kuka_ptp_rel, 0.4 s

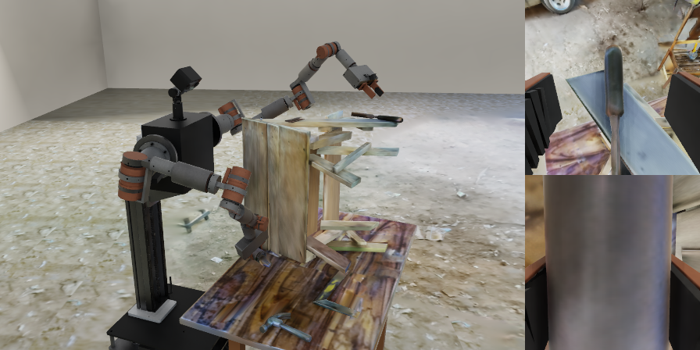R joints -12 83 -30 -82 87 22 -66, 307 -16 84, -6 56 -83, 47 75 47, 46. L joints -34 62 -9 -49 -87 77 -13, 725 335 745, 72 -31 -62, -39 -92 0, 58. Camera 946 -1676 1093, -32 88 -34, 94 34 0

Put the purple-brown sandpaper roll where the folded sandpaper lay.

R: PTP_REL {A1 -0.80, A2 0.14, A3 0.27, A4 0.87, A5 0.05, A6 0.09, A7 -0.69}
R: GRIP(41.7)
L: GRIP(57.4)
